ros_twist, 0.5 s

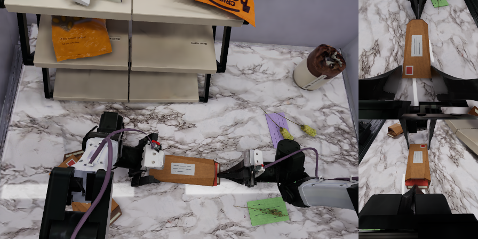R 294 -47 18, 7 97 -25, 100 -7 -1, 0. L 315 138 18, -9 -91 -40, -99 10 0, 80. Camera 144 210 858, 35 -15 -92, -3 -99 15

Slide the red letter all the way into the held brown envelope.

right_twist: {linear: {x: 0.000, y: 0.026, z: 0.000}, angular: {x: 0.04, y: 0.00, z: 0.01}}
right_gripper: {position: 0.000}
left_twist: {linear: {x: 0.000, y: 0.000, z: 0.000}, angular: {x: 0.00, y: 0.00, z: 0.00}}
left_gripper: {position: 0.067}
